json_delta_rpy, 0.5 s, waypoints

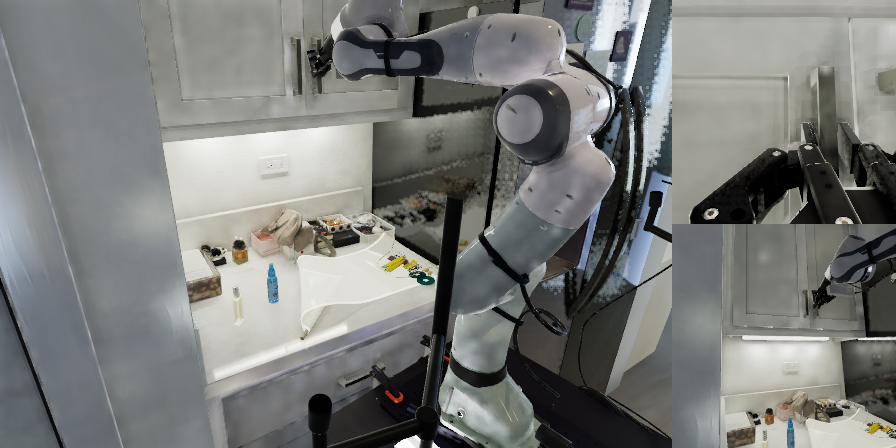R 593 -12 636, 86 -12 -50, 13 99 0, 23. Camera -361 667 678, 73 -56 -39, -61 -79 0

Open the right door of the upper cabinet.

{"arm": {"position": {"x": -43.2, "y": -1.9, "z": 0.0}, "rotation": {"roll": 0.0, "pitch": 0.0, "yaw": 0.2}, "grip": 0.00}}
